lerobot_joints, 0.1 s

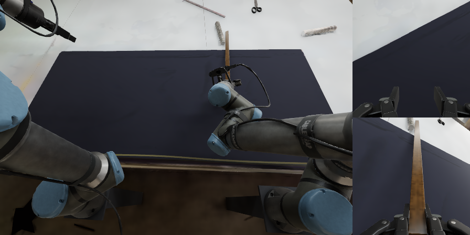R joints -36 -107 -131 -19 41 35, 548 -219 94, 71 -34 -61, 1 -87 49, 24. L joints -57 -92 -95 -69 67 60, 599 501 328, 40 -24 -88, -51 -86 0, 58. Camera 13 -8 726, 47 7 -88, 5 -100 -5
{"right_j1.pos": -36.2, "right_j2.pos": -107.2, "right_j3.pos": -131.1, "right_j4.pos": -19.2, "right_j5.pos": 40.6, "right_j6.pos": 35.3, "right_grip.pos": 27, "left_j1.pos": -57.1, "left_j2.pos": -92.0, "left_j3.pos": -95.2, "left_j4.pos": -69.2, "left_j5.pos": 66.8, "left_j6.pos": 60.4, "left_grip.pos": 67}

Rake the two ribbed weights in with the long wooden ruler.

{"right_j1.pos": -34.9, "right_j2.pos": -108.9, "right_j3.pos": -128.1, "right_j4.pos": -21.3, "right_j5.pos": 40.5, "right_j6.pos": 36.1, "right_grip.pos": 0, "left_j1.pos": -57.1, "left_j2.pos": -92.0, "left_j3.pos": -95.2, "left_j4.pos": -69.2, "left_j5.pos": 66.8, "left_j6.pos": 60.4, "left_grip.pos": 67}
